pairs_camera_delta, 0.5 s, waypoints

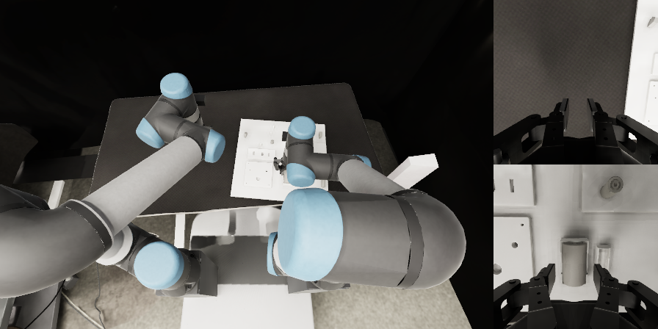R 165 30 982, 2 47 88, 99 8 -6, 45. L -179 -91 925, 2 40 92, 100 4 -4, 23. Camera 949, -2 -47 -88

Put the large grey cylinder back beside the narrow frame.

R: position x=+0 y=+11 z=+20 rotation rx=-0.1 ry=+0.1 rz=+0.0 grip=+1 | L: position x=+0 y=+0 z=+0 rotation rx=+0.0 ry=+0.0 rz=-0.1 grip=-1
